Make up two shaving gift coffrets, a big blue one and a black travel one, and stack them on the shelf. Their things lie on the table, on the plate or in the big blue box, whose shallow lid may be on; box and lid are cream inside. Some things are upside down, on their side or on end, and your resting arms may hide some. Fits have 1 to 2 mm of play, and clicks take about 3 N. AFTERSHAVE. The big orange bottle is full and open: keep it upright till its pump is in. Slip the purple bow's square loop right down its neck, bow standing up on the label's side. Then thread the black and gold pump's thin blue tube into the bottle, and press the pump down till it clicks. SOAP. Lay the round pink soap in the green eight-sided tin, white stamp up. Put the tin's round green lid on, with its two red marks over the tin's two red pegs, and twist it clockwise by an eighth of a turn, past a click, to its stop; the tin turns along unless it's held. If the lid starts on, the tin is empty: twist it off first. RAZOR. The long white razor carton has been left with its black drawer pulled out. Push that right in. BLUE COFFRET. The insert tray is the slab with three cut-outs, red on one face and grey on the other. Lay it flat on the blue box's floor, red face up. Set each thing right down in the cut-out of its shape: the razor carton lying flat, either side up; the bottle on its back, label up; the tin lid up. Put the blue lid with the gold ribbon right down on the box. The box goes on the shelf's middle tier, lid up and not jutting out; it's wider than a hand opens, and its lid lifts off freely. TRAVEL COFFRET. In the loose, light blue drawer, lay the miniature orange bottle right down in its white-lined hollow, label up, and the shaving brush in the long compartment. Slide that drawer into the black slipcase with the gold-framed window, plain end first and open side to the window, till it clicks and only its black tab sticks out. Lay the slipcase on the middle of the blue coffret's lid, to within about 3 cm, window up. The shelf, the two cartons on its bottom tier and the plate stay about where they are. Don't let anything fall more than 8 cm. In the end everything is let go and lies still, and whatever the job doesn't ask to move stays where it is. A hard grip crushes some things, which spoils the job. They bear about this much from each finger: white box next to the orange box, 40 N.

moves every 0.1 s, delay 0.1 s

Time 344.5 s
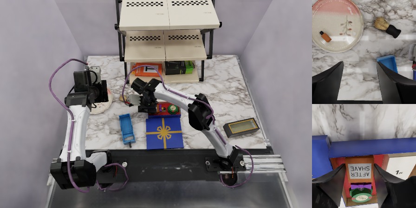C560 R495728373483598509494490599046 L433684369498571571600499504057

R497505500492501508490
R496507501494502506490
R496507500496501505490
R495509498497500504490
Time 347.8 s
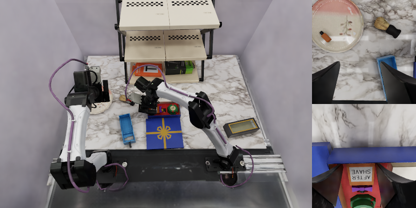C560 R494731373475597500496499600056 L433684369498571571600499504070

R508460501500500501500 L500500500500501501500
R507451501502500506500 L505502495498507501500
R509445499503499509500 L510503490496514501500
R517443491503498512500 L520499483494524502500
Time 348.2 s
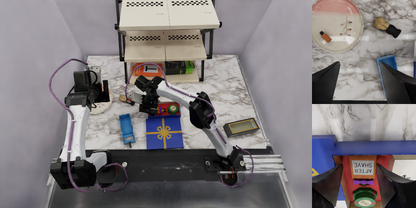C560 R496728371476597498496501600056 L433684369499571570600500502070

R525439485503498514500 L529496477493532503500
R535444481504498515500 L541490472494540504500
R537450482505498516500 L550484469497545504500
R539463480505497516500 L560488467498548504500
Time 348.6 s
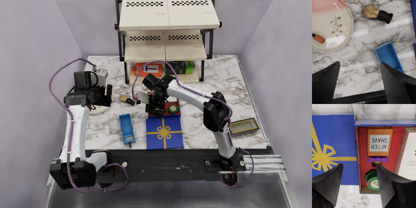C560 R505717363470595495496504600056 L439685365514575564597502477070

R538472479505497516500 L563495465499548504500
R540483478506496516500 L568509464499548504500
R541490477506496517500 L571520464500549504500
R540501478507496518500 L569540464499549503500
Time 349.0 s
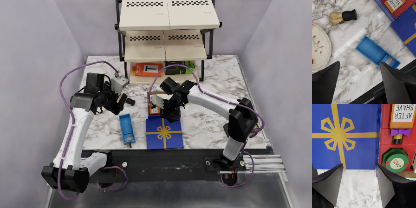C560 R521713352462592494496505600056 L459684356538576552575507435070

R538509480508496518500 L565553467499547503500
R530517486507496516500 L554560474500542502500
R523522490507497514500 L549561479501539501500
R514519497506497511500 L538562484499532501500
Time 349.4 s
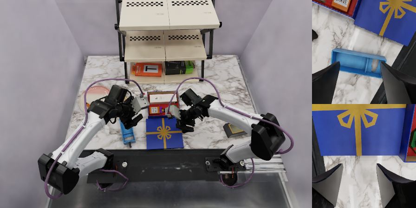C560 R537721341453588494496505600056 L477701345553580527538506408070

R509516499505498508500 L530562486497528501500
R502505505505498507500 L520550488497521501500
R498498508505498507500 L514539489497517500500
R496492509506498506500 L511522491498512499500
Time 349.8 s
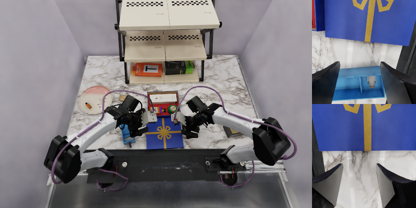C560 R542729337450586492496506600056 L483721340553584510515502401070

R496491509506498505500 L509513492497509499500
R496491508505498505500 L507507492497506499500
R497491507505498504500 L505505492496505499500
R497491507504498504500 L504504491496504499500
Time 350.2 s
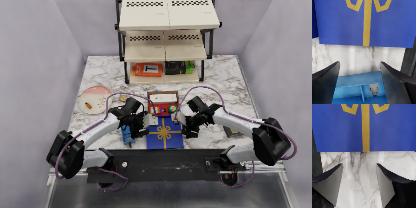C560 R542729338449586493496505600056 L484725340553584508510503401070

R498491507504498504500 L504504490496504499500
R498492506504498503500 L503504490496504500500
R498494505503499502500 L503504490496504500500
R497496503 L503504491496503500500
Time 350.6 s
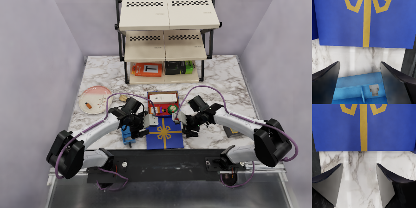C560 R542728339447584495494503600056 L485725340554584507509503400070

R498498502 L501503493496502500500
R498498502 L500502495
R498498502 L499501496
R498498502 L498501498
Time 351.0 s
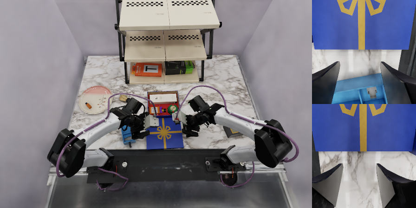C560 R542727339446584495494502600056 L486726338555584503506500400070

R498498502 L498501499
R498498502
R498498502
R499499502
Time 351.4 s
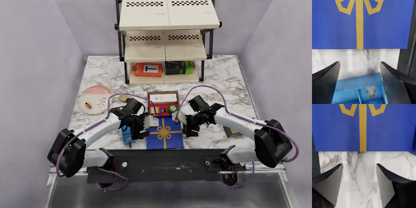C560 R542727340446584495494502600056 L485726338555584502506499400070

hold
hold
hold
R497503503501500501513 L503501504502500499500
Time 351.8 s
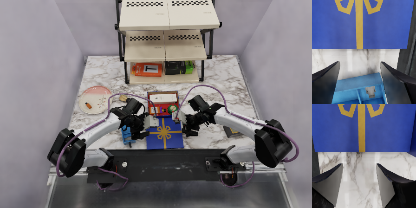C560 R541727340446584496494501600056 L485726338554584502506499400070

R495505506503501501513 L505503507504499498500
R494512506503501501510 L506510507503499498500
R496520503 L507516507503499498500
R499525497498501498500 L506517505502499499500
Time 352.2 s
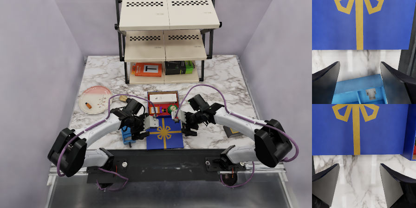C560 R539726343443582499494497600069 L485728338555584502506499400070

R503529491496501496500 L506516504
R504525490496501496500 L507509505502499499500
R505521490496502496500 L508505506503498499500
R504517491497502496500 L509502507502497499500
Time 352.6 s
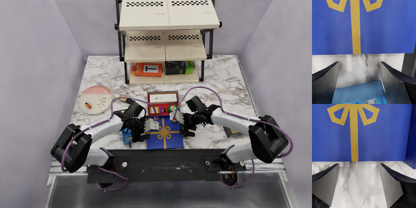C560 R538731343443582498493497600069 L486734337554584501505498400070

R503515491497502496500 L510501506502497499500
R502515491497502496500 L509501506502497500500
R502515492497502496500 L509501505502497500500
R502514492497502495500 L509500505502497501500
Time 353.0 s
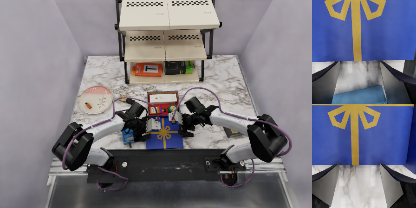C560 R536731342443582498493498600069 L488734337555584501504498400070

R501514492497502495500 L509500505501497501500
R500514492497501495500 L510500505
R499514491497501496500 L511499505
R499514491497500497500 L511499505
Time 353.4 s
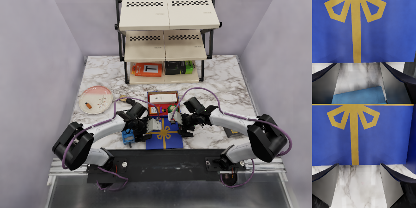C560 R536731342444583499494497600069 L488734337553585502505499400070

R499514491496500497500 L511499505
R499514491496500497500 L511499505501498498500
R499514491496500497500 L511499505501498497500
R499514491497500498500 L511499505501498497500
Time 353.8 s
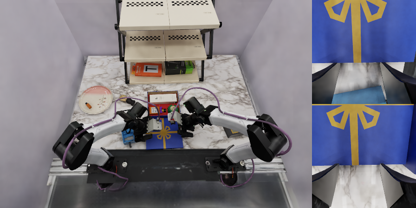C560 R536731342444583499494498600069 L488734337552585502505499400070

R499513491497500498500 L511499505501498497500
R499513491497500498500 L511499505501498497500
R499513491497500498500 L511499505501498497500
R500514490497499498500 L509499504501499498500
R502514490496499498500 L508500503
R506513490496498498500 L504499503
R509513490496498498500 L500499503500500498500
R513513490496498497500 L496499502
R517512489496498497500 L493498501
R521511486494499496500 L489497498499500499500
R526509484493500495500 L485495495498499501500
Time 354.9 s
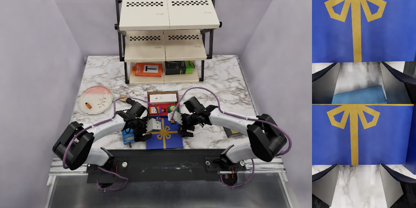C560 R536731343444583498493497600069 L488734337554584501504498400070

R522500484494500495500 L486488496
R517492486495500497500 L491481497500499501500
R511487489498500498500 L498476501502499499500
R506484494499500500500 L504472507504499497500
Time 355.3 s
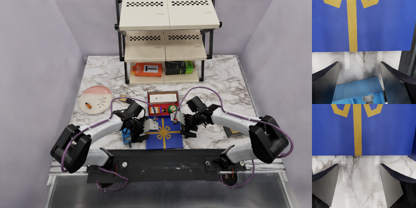C560 R540731341446584496494501600069 L483733335551586499505495400070

R503486498 L507474511505499496500
R503490498 L506479511505499497500
R504495497 L505485509504499497500
R505498496 L504487508503499497500
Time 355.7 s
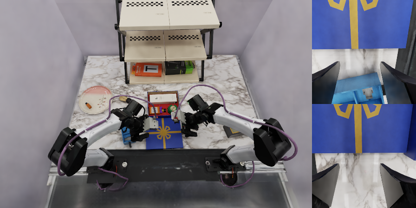C560 R540727341446584497494500600069 L484729336552585500505496400070

R504499496 L505487509504499497500
R504499497 L505487509504499497500
R504498497 L505487509504499497500
R503498498 L505488508504499497500
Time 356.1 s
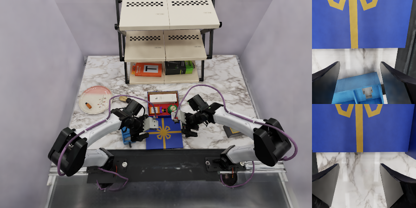C560 R541727341446584496495501600069 L484728336553585500505497400070

R502498498 L503492506503499498500
L501497502
hold
hold
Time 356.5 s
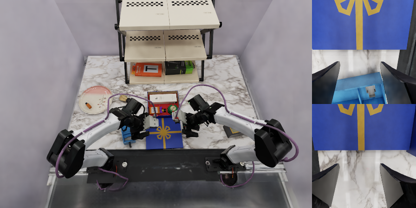C560 R541727340446584496494502600069 L485726337555584503506500400070

hold
R496502503502500501500 L502502504501500499500
R492504506504501502500 L503503507503500498500
R491511505503500502500 L505510507503500498500
R491519504503501501500 L506518505
R495526498500501499500 L504525500499501500500
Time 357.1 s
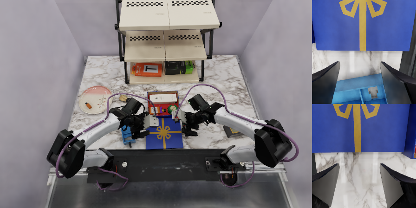C560 R540726342444583498494498600069 L486725339556583506506503400070

R499532493497501497500 L501530494497501502500
R501530492496502496500 L500526493496500502500
R501525494497502497500 L501520494497500502500
R499519494497502497500 L503515494
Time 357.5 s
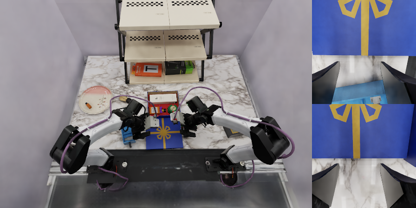C560 R538730342444583498493498600069 L486731340556583505506502400070

R498517494497503497500 L504514494
R497516494497503496500 L505513493
R497515494497503496500 L505512494
R497514495497503496500 L505511494498499502500
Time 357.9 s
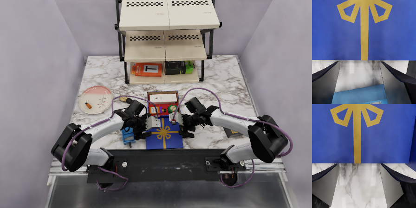C560 R536732341443582497493498600069 L488732340556583504506501400070

R497513496498503496500 L505510495498499502500
R496512496498502496500 L506509495
R495512496498501497500 L508508495
R495512496498501497500 L508508495
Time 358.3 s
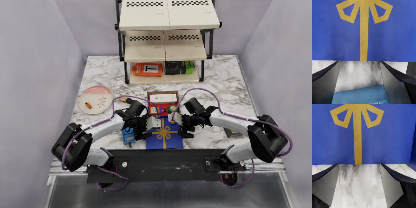C560 R536732341444583498494498600069 L488732339555584505507501400070

R495512496498501498500 L508507495
R495512496498501498500 L508507496
R495512496497501499500 L508507496
R495512496497501499500 L509507496
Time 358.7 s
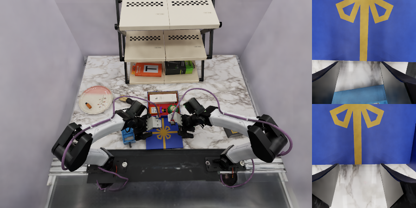C560 R536732341445584498494498600069 L488732339554584505508501400070

R495512496497501499500 L509507496
R495512496 L509507496
R495512496 L509506496
R496512495497500498500 L507506495499503499500
R498512494497500498500 L506507494498503500500
R502512495497499498500 L502507494498504500500
R505511495497499498500 L498506494498504500500
R510511494497499498500 L494506493498504500500
R513511494497499498500 L490506492498503500500
R517509491495500497500 L486504489496502501500
R521507488494501496500 L482502487495501502500
